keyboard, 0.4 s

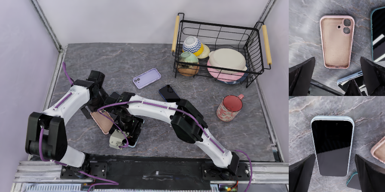R -94 929 346, -8 96 -27, -95 1 33, 76. L -242 891 434, -18 96 23, 79 1 61, 85. Camera 973, -3 87 50, 100 3 0

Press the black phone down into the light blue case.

R> d2 f10 w5 x39
